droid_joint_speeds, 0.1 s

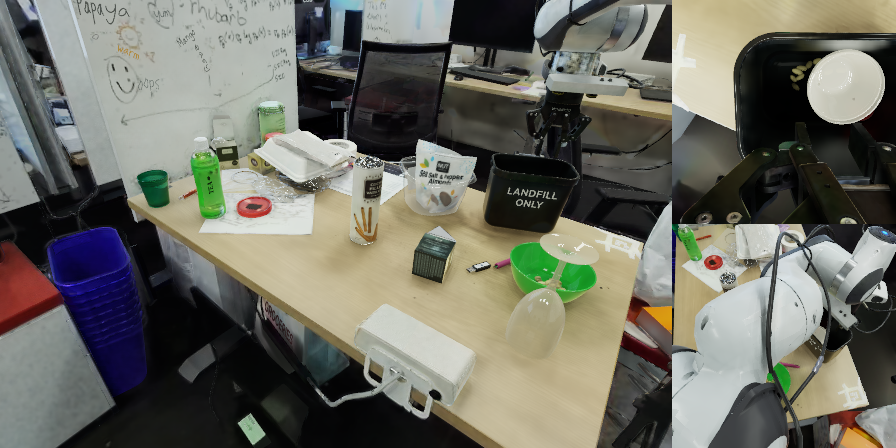R joints -23 54 -20 -65 19 110 10, 604 -428 201, -6 9 -99, 81 59 0, 36. Camera 258 521 527, 65 -55 -53, -63 -77 2

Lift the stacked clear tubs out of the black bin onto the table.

[0.02, 0.13, -0.01, 0.07, -0.03, 0.00, 0.04, 0.59]
